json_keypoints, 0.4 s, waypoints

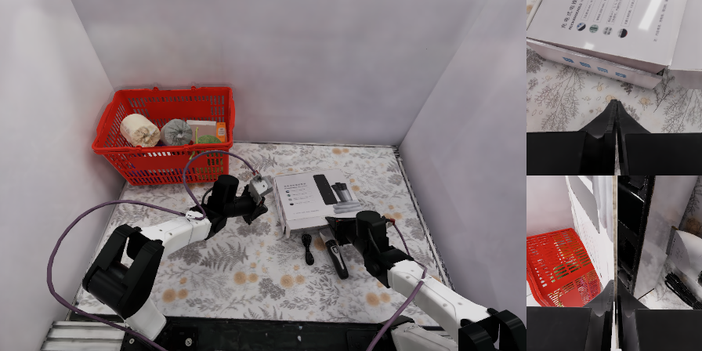R 329 -181 112, 81 14 -56, -56 -9 -83, 2. L 360 27 113, 43 -79 -43, -88 -48 1, 0. Camera -86 41 858, 62 -1 -79, 2 -100 2
{"right": {"points": [231.1, -197.9, 179.5, 334.9, -179.9, 120.9, 322.7, -182.0, 102.8]}, "left": {"points": [308.0, 122.2, 164.4, 351.0, 22.2, 112.9, 368.5, 31.9, 112.7]}}

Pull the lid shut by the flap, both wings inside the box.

{"right": {"points": [228.3, -194.5, 149.2, 332.3, -178.4, 90.7, 321.3, -180.1, 74.1]}, "left": {"points": [352.1, 52.5, 144.2, 397.5, -47.7, 95.4, 414.9, -37.9, 95.6]}}
